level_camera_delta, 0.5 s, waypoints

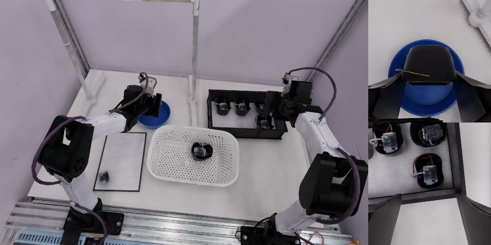R 385 706 532, 11 69 71, 99 0 -16, 78. L -117 761 614, 31 46 83, 94 0 -35, 67. Camera 874, 2 83 56, 100 -3 0

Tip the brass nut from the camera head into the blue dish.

R500500500500500500499 L513488524556500479488
